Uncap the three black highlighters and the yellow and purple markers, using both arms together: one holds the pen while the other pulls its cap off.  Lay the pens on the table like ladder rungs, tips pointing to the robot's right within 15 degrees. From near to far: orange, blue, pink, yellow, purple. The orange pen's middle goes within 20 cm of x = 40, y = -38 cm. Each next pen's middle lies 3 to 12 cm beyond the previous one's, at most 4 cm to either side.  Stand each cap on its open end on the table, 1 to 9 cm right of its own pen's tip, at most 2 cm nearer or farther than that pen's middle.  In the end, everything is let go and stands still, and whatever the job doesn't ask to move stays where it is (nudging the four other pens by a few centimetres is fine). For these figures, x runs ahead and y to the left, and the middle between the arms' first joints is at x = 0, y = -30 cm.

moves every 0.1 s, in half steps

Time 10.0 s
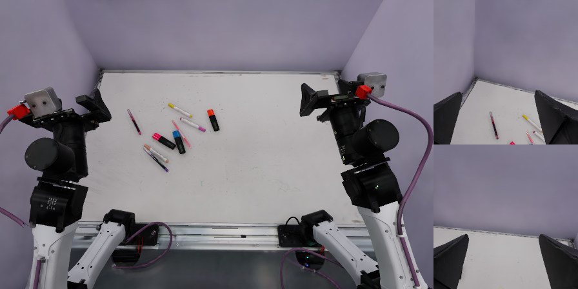C562 R565617358487483598599501514089 L418620352477481595597486521089

R496520501489500506483 L511524509494500500467
R492538502480502509483 L523550518487502500467
R489554504469502514487 L538568532481502500476
R485558505460504519500 L541568537479498500500
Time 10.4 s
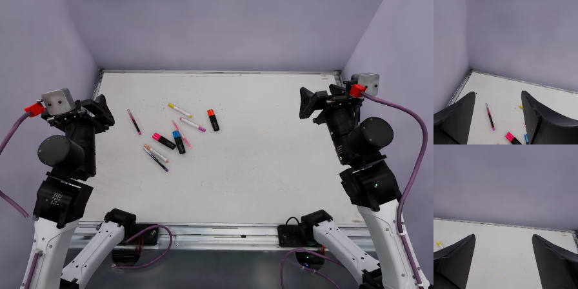C562 R563623359485492599599504515072 L423627356481488598598487517056

R492546502464506520500 L529548532483494499500
R493534498468506523500 L531546538483492499500
R496526493470506524500 L532548540484490497500
R493522492472504524500 L535548537486492494500
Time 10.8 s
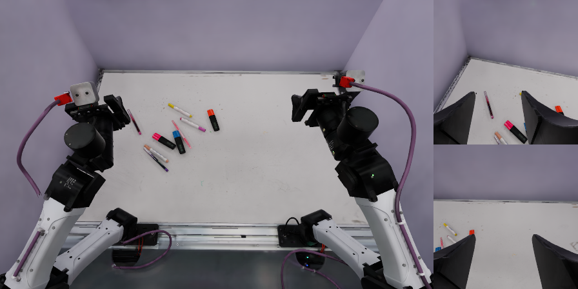C562 R561632361486511598598513512072 L430636362481500598598492519056

R489522493472502524500 L545550540485494492500
R486528496470500524500 L545548542485494492500
R484528495472498524500 L542544539487494492500
R481526494473496526500 L546546540487496492500
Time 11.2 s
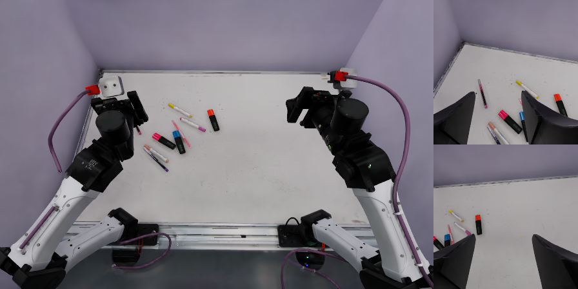C562 R559640363485526595597522509072 L438646369481511598598496520056

R481524494473496528500 L546544538486496490500
R481522494473496528500 L545540536488496489500
R479518492475494527500 L548540537488496489500
R477518493475492527500 L548534537488494489500
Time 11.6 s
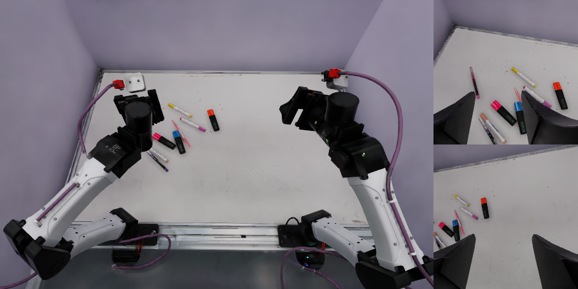C562 R556649364480541589594532506072 L446658376481523595598499520056

R477520495477492526500 L545528536489494487500
R475522495475490527500 L548526539489494487500
R473522496475490527500 L548528539489494487500
R473524496475488527500 L550526538490496489500
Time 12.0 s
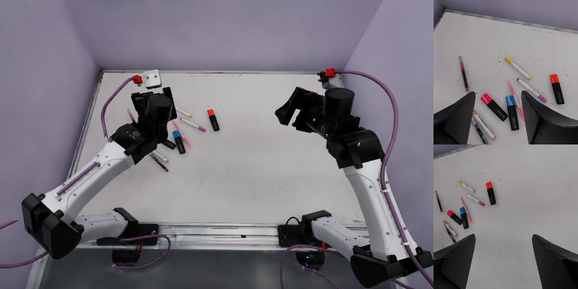C562 R554656364473551582591542504072 L454667382480533592598500521056

R472528497475488527500 L553530540488496489500
R472532497475486527500 L555532539488496489500
R472536497475486527500 L555530539487498487500
R471546495473484526500 L557534540487498487500
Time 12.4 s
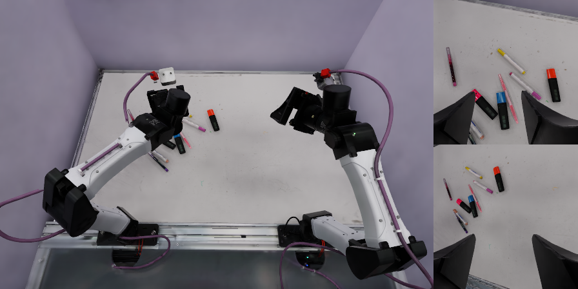C562 R552662365463557573586552503072 L461676389478541588597502523056

R471550495473484526500 L559538540486500488500
R471546495474482525500 L561536539486498488500
R471544495475482527500 L561540539486500488500
R470542499477482526500 L563540538484498488500
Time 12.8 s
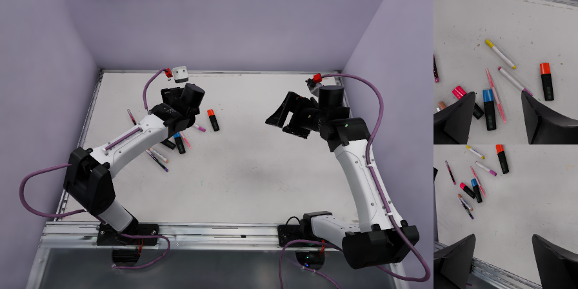C562 R549672365453564561580560500072 L469685395479550584597503523056

R470540499480482528500 L561542539484498488500
R469538502481480527500 L562542541484498488500
R470536504484480528500 L560546537484498488500
R470534505484478528500 L560546535482498489500
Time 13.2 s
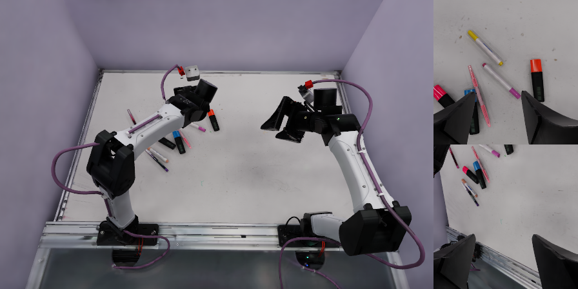C562 R545681365442566548574568496072 L477695402479559578597504523056

R472536505486478528500 L560546537482498491500
R474536504488476529500 L560546537482498491500
R475538502488474529500 L560550535482498491500
R477540501492476526500 L557554532480498492500
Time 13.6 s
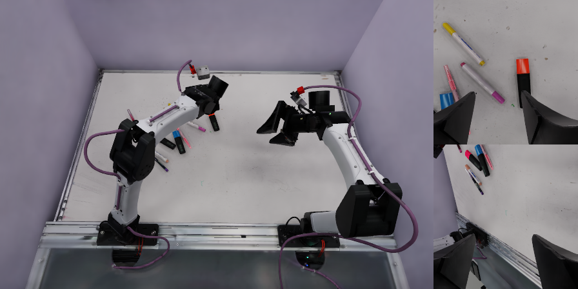C562 R543690366431564535566575494072 L486705409480566572597504523056

R481538500495478523500 L549552528480498492500
R485532499499482521500 L540546521481498494500
R487518500502486518500 L527530512486498494500
R490502503504490513500 L521522506488496495500
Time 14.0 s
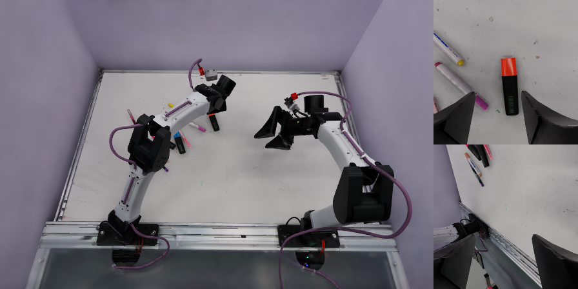C562 R541698366425560527561579494072 L492715413481573566597505523056

R492492502508492510500 L516514503492496494500
R494486502507494508500 L514512506494496494500
R496488499506494506500 L510514505494496496500
R496488499504496507500 L510510505496498495500
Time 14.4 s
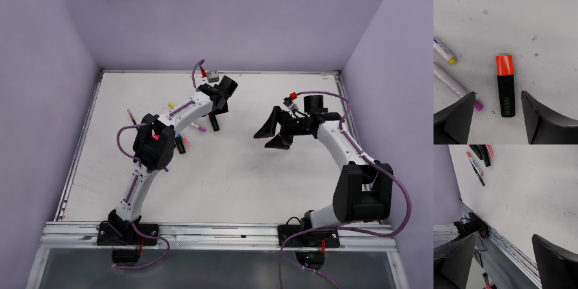C562 R540698367424559527561580496072 L494719413481576563597506523056

R496488499504496507500 L511506507
R497490499502496506500 L511504507
R497492499 L511502509499496496500
R500496500 L512504511498496494500
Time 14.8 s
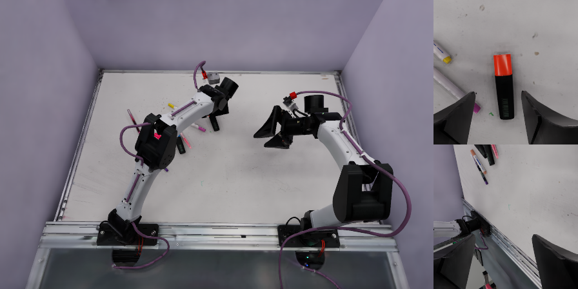C562 R540697366422557526559581498072 L495722413481577561597506523056

L509498510500496494500
L505492503
L503486503
L501486504
L501486504
L501486504
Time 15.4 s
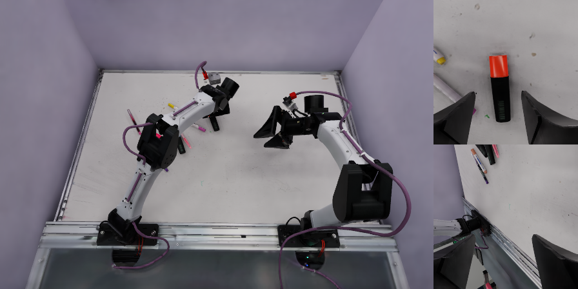C562 R540697366422557526558581498072 L496723414482577561597505523056

L501486504
L501486504
R501496502 L501490504
R501496502 L499494503
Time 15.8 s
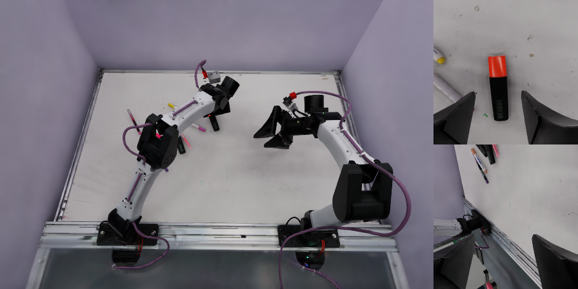C562 R540696366422557526558581498072 L496722414482577561597504524056

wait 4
L497500499
L499500498
L500502494500498500500
L501504489
L502506487501496502500
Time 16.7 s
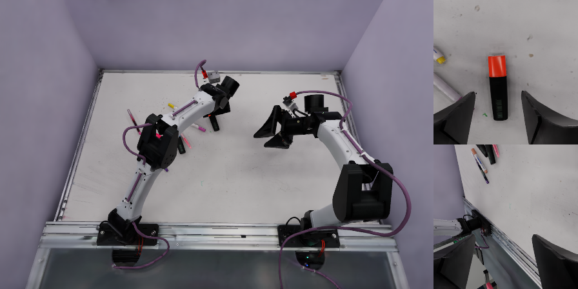C562 R540696366422557526558581498072 L496722414482577561597503525056

L503510482501496502500
L503514478501494502500
L500518475499494504500
L500512479
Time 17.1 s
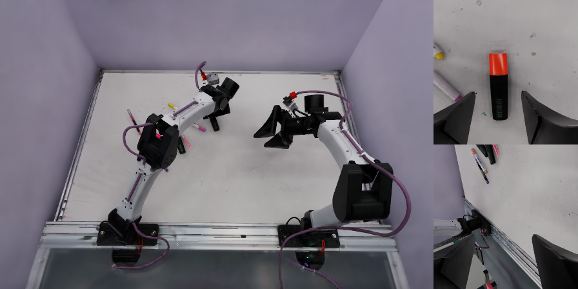C562 R540696366422557526558581498072 L496723413481578560596502527056

L502510480
L500512479502496506500
L496512480502496506500
L499510484504496505500
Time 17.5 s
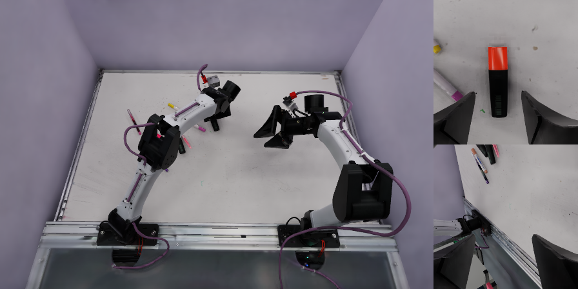C562 R540696366422557526558581498072 L496725411480579558596503529056

L499510485506496504500
L500508487506496504500
L501508489506496504500
L502506493508498504500
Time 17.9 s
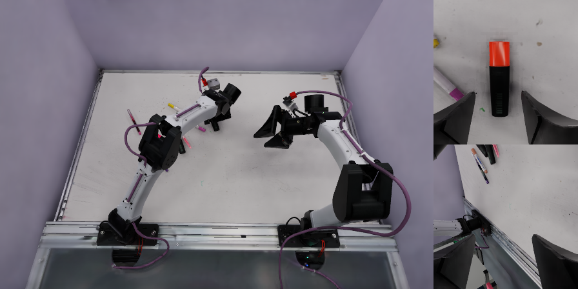C562 R540696366422557526558581498072 L497728410479579558595503530056

L500508494508498504500
L499514492506498504500
L500514494506498504500
L501510497508498504500
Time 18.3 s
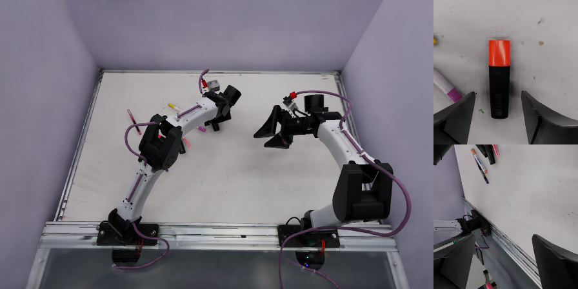C562 R540696366422557526558581498072 L497729409479579558595503531056

L501516496506500504500
L498522494506500504500
L498518494504500505500
L498518494504500505500
